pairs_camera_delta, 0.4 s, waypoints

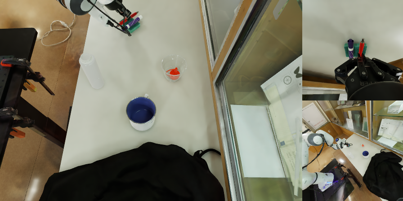R -111 -380 933, 32 13 94, -70 -63 33, 10. Camera 697, -1 -45 -89

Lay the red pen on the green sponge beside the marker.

position x=-1 y=+1 z=-3 rotation rx=-0.2 ry=-0.1 rz=+0.0 grip=+14
